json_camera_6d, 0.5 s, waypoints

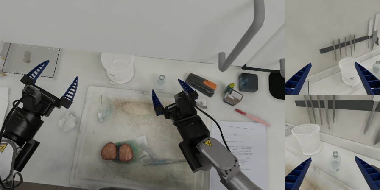R 93 -26 916, -39 -76 53, 92 -38 12, 102. L -258 -71 770, 49 -83 28, 87 49 -4, 102. Camera 986, 0 -30 -95
{"right": {"position": [0.093, -0.026, 0.916], "rotation": [-0.108, -0.533, -0.839, 0.916, -0.381, 0.124], "gripper": 0.102}, "left": {"position": [-0.258, -0.071, 0.770], "rotation": [0.104, -0.262, -0.960, 0.868, 0.494, -0.041], "gripper": 0.102}}

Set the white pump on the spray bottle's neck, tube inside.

{"right": {"position": [0.093, -0.026, 0.916], "rotation": [-0.108, -0.533, -0.839, 0.916, -0.381, 0.124], "gripper": 0.102}, "left": {"position": [-0.225, -0.060, 0.793], "rotation": [-0.023, -0.271, -0.962, 0.958, 0.268, -0.099], "gripper": 0.102}}
